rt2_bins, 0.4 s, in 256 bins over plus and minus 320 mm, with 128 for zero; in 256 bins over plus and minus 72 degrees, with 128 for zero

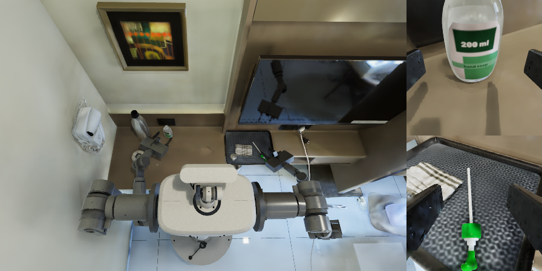R 462 -453 30, 74 42 -52, 49 -87 0, 60. L 560 260 73, 81 -41 -42, -45 -89 -1, 94. Camera -139 33 1461, 45 -3 -89, -2 -100 2

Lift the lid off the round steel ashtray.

0 128 130 133 118 148 127 91 122 130 131 136 145 129 1
